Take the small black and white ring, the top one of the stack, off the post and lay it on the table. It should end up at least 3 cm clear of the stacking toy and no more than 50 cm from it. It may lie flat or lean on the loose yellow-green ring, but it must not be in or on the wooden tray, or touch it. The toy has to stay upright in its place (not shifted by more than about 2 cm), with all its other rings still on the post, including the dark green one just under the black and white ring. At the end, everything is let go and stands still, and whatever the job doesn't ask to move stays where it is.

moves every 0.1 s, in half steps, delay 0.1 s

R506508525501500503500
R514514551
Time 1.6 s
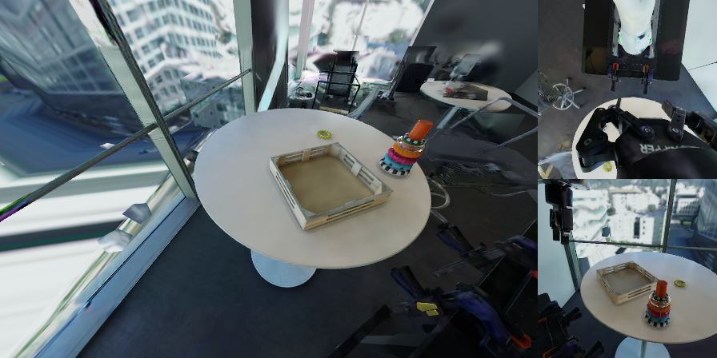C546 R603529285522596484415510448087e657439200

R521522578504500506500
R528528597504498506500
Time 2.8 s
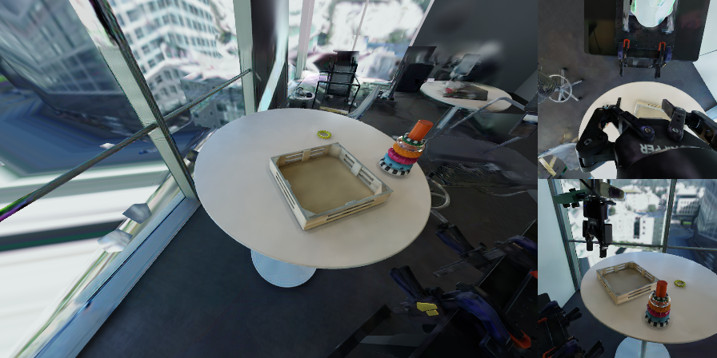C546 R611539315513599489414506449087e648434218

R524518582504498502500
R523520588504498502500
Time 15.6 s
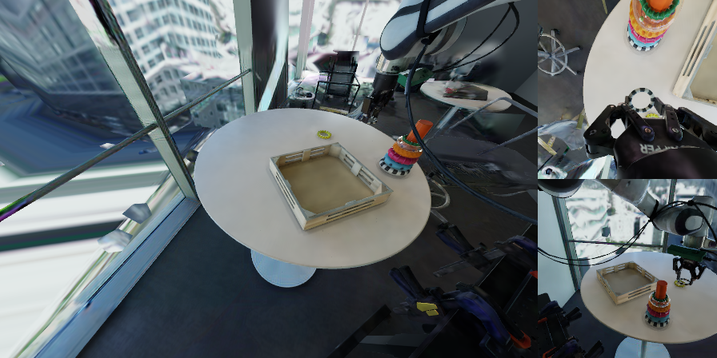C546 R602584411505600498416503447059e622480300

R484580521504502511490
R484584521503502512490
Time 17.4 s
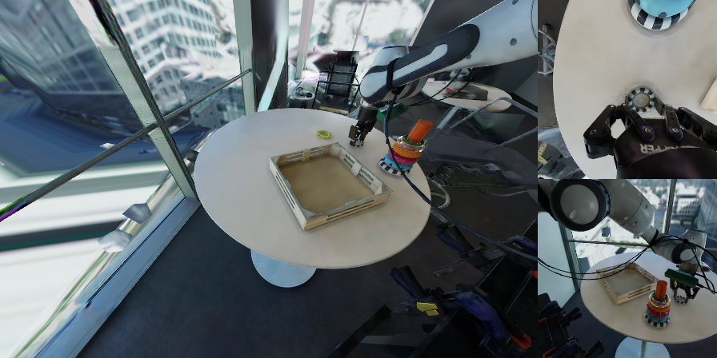C546 R601611412505600498416503446059e621499305

R489502510503504512490
R494502508502502510490
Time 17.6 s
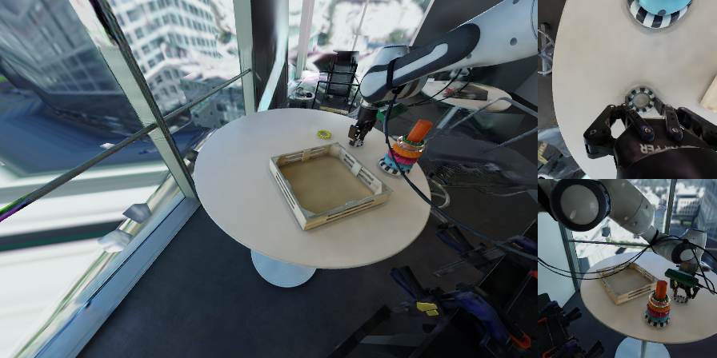C546 R601611413504600499415502447059e622499306

R497502505502500505490
hold
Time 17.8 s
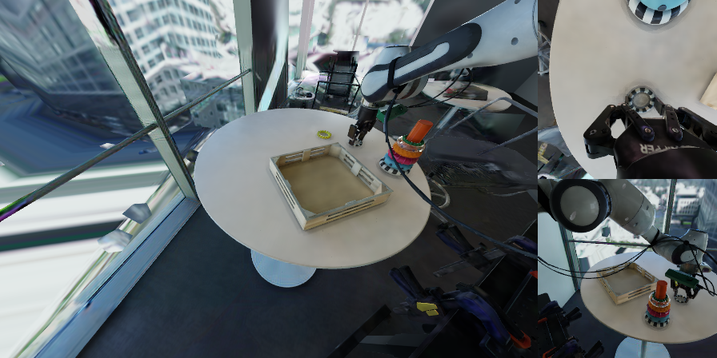C546 R601612414501600499414501448059e622499306

hold
R496500498
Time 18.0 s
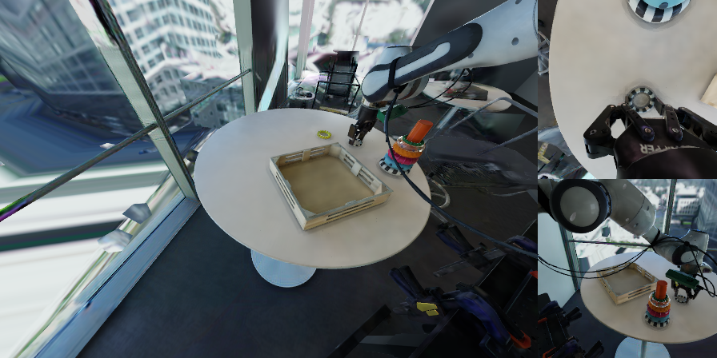C546 R601612414501600500414500449059e623499306

hold
hold
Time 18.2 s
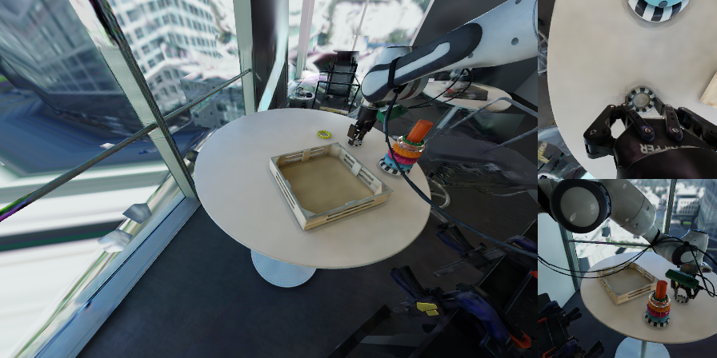C546 R600612414500600500415500448059e623499306

hold
hold
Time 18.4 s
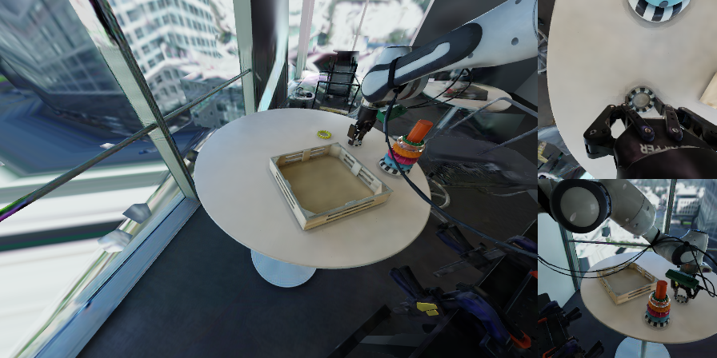C546 R600612414500600500415500447059e623499306

R501498498500500500528
R501498498500500500528
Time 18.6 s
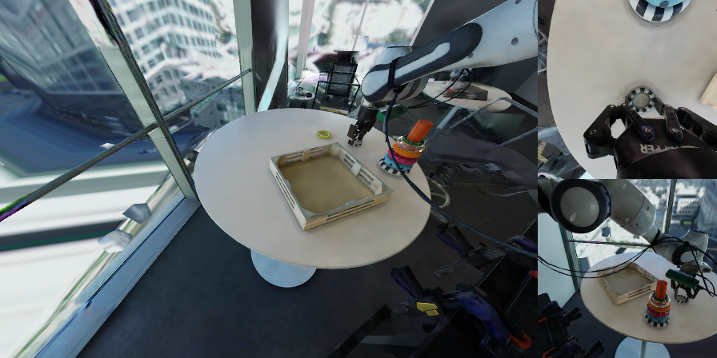C546 R600612414500600500415500447059e623499306

R501466498500500500528
R501436498500500500521
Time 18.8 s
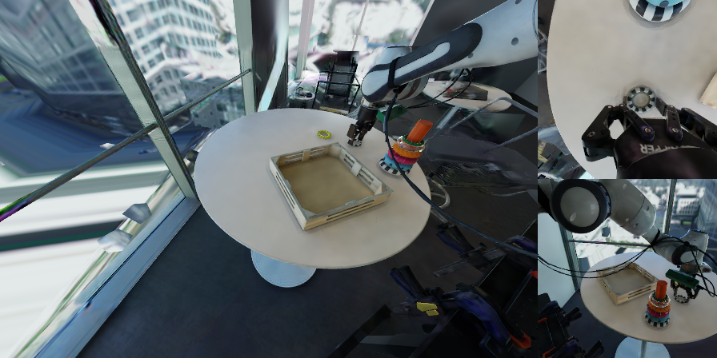C546 R600612414500600500415500447070e623499306

R502390496500502500512
R504352491
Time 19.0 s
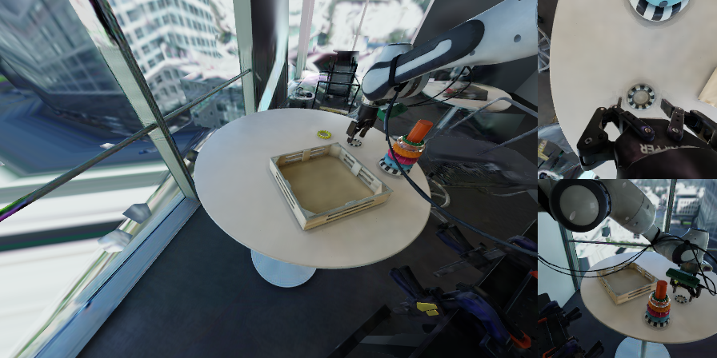C546 R600609415500600501415500447086e623497306

R507378481
R510418474493502497500
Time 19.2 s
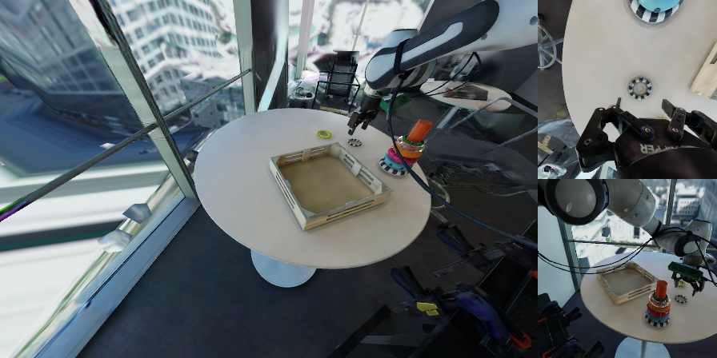C546 R599599417499600503415500447087e623493305

R512464468493502497500
R513494471493502497500
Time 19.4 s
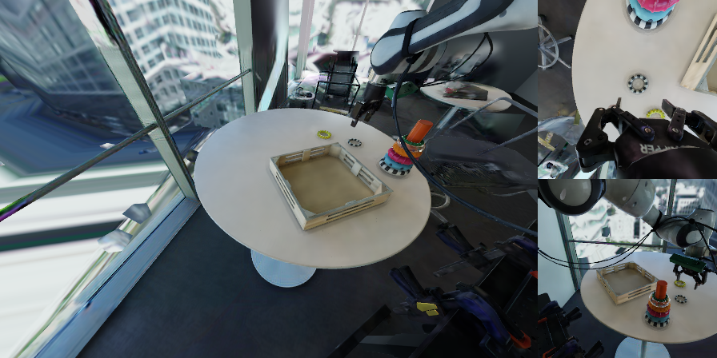C546 R598592417498600503415500447087e623489303

R513504473493500497500
R513500477495500496500
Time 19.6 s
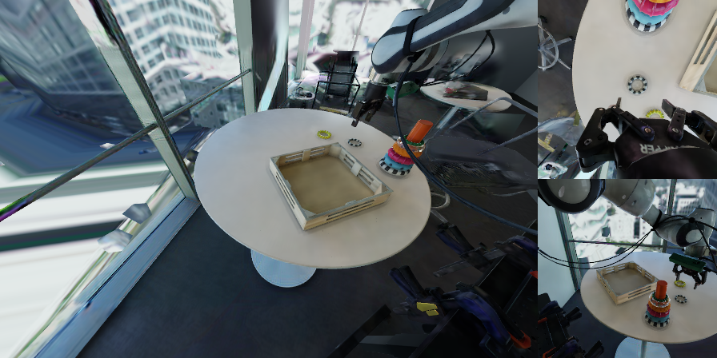C546 R599593416499600501415500447087e623488303

R510492483
R508488488
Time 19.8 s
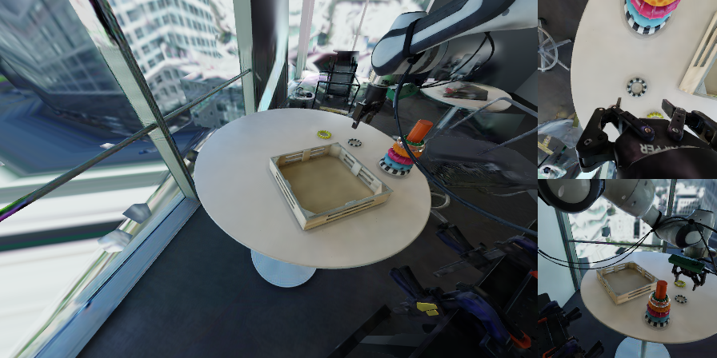C546 R599593415499600500415499447087e624488303

R505488494
R503492497
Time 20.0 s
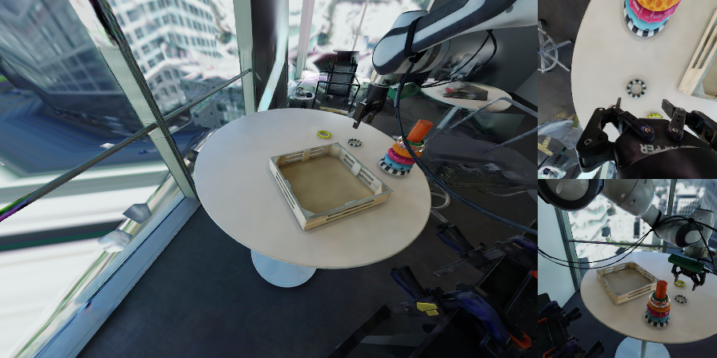C546 R600592414499600500415499448087e624487303

hold
hold
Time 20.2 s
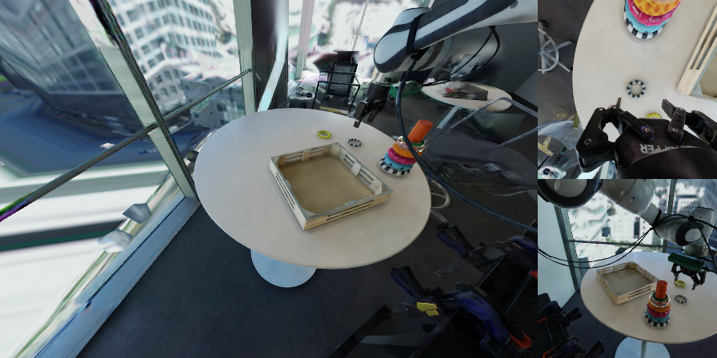C546 R600591414499600500415499447087e624486302

R503504503
R503504503
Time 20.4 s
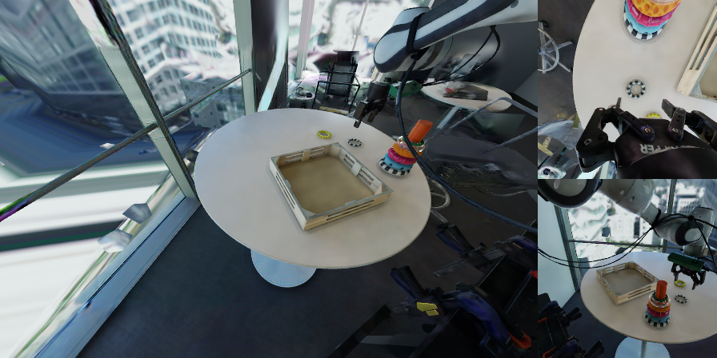C546 R600591413500600500415500447087e623486302

R502504505
R500502504
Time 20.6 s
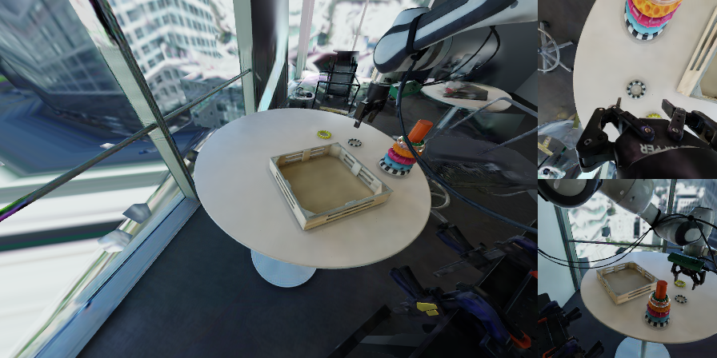C546 R600591413500600500415500447087e623486302

R500502504
R498502504
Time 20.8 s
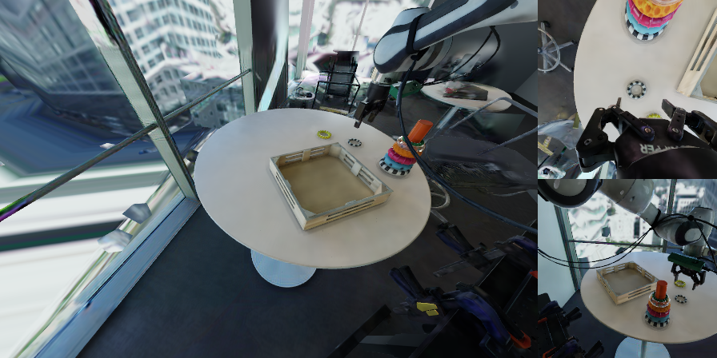C546 R600591413501600500415500447087e623486302

R498502504
R498502504
R498502504
R498502504
R498502504
R498502504
R498502504
R498502504
R498502504
R498502504
R498500504
R498500504
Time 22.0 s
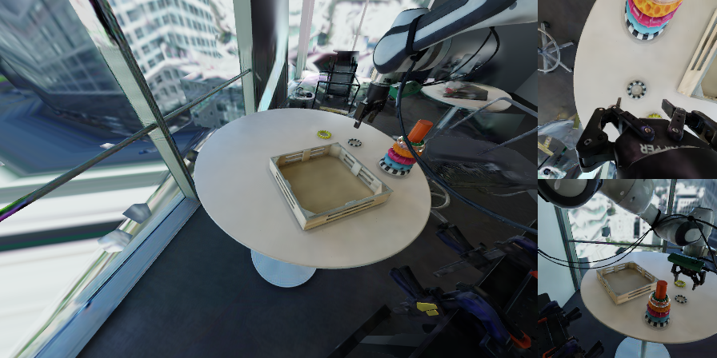C546 R600592413501600500415500447087e623486302

done
